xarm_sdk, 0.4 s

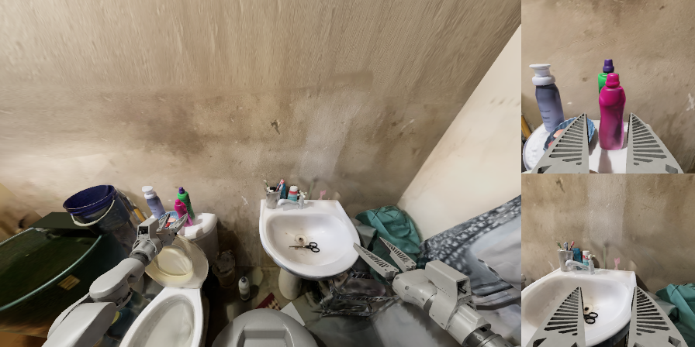R 341 -358 135, 95 19 -26, 19 -98 0, 93. L 527 425 62, 96 4 -28, 4 -100 -2, 74. Base. Camera 50 24 619, 84 0 -54, 0 -100 0
right.set_servo_cartesian([341.2, -358.1, 135.2, 179.6, -75.0, 11.6])
right.set_gripper_position(658)
left.set_servo_cartesian([526.9, 425.2, 61.6, -175.0, -74.0, -2.7])
left.set_gripper_position(528)
base.move(0.0, 0.0, 0.0)

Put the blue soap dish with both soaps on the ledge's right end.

right.set_servo_cartesian([341.2, -358.0, 135.1, 179.7, -75.0, 11.6])
right.set_gripper_position(669)
left.set_servo_cartesian([490.2, 469.2, 67.6, -151.8, -56.6, -27.0])
left.set_gripper_position(401)
base.move(-0.2, 0.2, 0.0)
